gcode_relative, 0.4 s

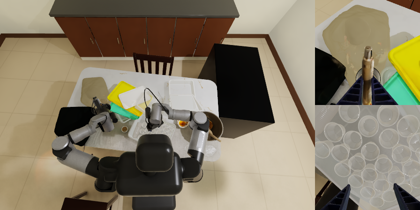R 301 -30 154, -4 7 -100, 47 -88 -8, 64. L 482 394 217, 71 42 -57, 50 -86 0, 14. Camera 5 -23 1271, 41 -3 -91, -2 -100 2

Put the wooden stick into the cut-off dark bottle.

T1 G91 G1 X0.0 Y0.0 Z0.0 A0.0 B0.0 C0.0 S64.4
T2 G91 G1 X52.2 Y30.6 Z-1.1 A3.3 B-5.0 C-0.3 S0.0
